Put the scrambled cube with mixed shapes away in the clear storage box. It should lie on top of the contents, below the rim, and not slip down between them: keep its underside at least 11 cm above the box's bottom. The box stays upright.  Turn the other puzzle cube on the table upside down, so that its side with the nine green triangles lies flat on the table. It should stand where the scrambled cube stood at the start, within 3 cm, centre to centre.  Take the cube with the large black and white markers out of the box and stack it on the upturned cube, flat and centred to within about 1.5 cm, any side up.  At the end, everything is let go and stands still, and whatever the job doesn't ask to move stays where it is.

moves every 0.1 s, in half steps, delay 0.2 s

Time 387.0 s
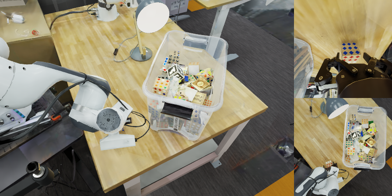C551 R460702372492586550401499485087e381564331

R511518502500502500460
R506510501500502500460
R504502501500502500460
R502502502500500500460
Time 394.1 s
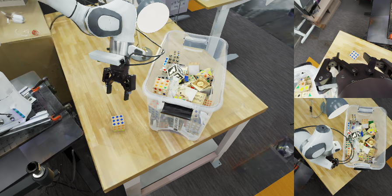C551 R466653370486585449420521557088e374535384

R502408520534536480500
R510412524534536480500
R524422534534534480500
R536430543532536480500
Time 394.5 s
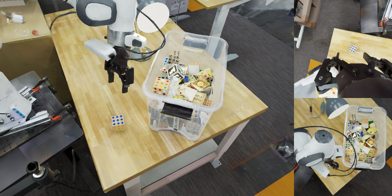C551 R468641372488594468437518576088e366532384

R556444555531536483500
R572452566531536483500
R596466581529534483500
R617480590529534485500
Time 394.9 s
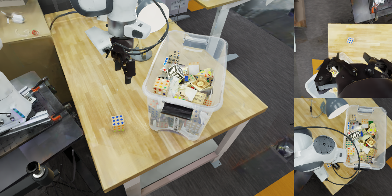C551 R475631377493599484454511588088e364532384

R636492604529532485500
R651500614529532485500
R656502617530532487500
R658504618530530487500
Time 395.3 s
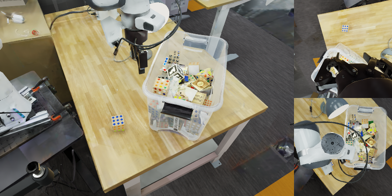C551 R490627388502600497471503596088e372535382

R648512610526528490500
R638520602525524492500
R618536588520518498500
R603550575517514502500
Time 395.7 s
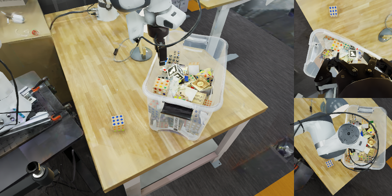C551 R511629403509599508487493599088e388544381

R581562558512508506500
R563568543506504509500
R542562530503500512495
R530550524500498510495
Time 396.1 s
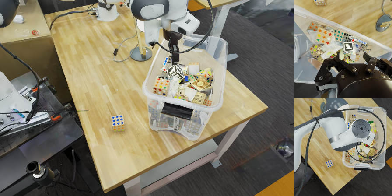C551 R525638412510598515494485599088e401556382

R520530518500498508495
R513514513499498506500
R506498509
R501488506
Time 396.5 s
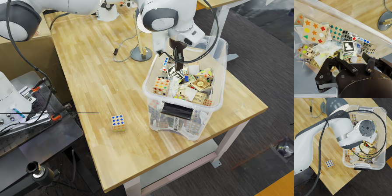C551 R529649415506598517495484599083e408565382

R499484504
R495484505
R495486507
R497492505
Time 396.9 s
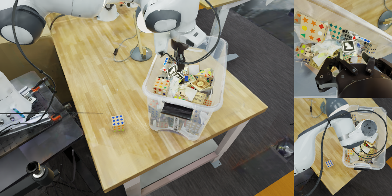C551 R530649416505598517495483599082e410568383

hold
hold
R499504496
R500504498
